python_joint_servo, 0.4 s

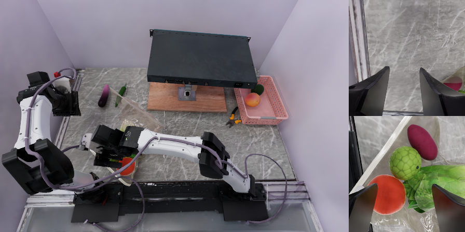R joints 76 129 119 -43 -1 -13, 139 234 123, 13 58 -81, 99 -5 13, 77. L joints 24 85 75 -53 11 20, 309 422 169, 49 1 -87, 3 -100 0, 44. Camera -122 8 855, 52 -3 -86, -2 -100 2
right.servo_j([1.327, 2.259, 2.075, -0.757, -0.010, -0.221])
right.gripper.move(0.077)
left.servo_j([0.420, 1.476, 1.303, -0.920, 0.185, 0.343])
left.gripper.move(0.044)

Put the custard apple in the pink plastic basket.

right.servo_j([1.318, 2.650, 2.658, -1.099, -0.018, -0.240])
right.gripper.move(0.078)
left.servo_j([0.420, 1.476, 1.298, -0.920, 0.185, 0.343])
